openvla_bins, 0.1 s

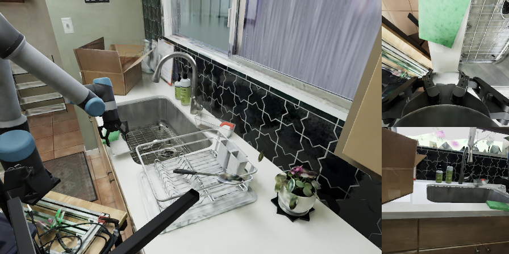R -351 73 1165, 18 97 16, 89 -23 39, 65. Camera 703, 0 -86 -51

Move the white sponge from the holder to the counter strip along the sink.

128 128 128 128 128 128 73
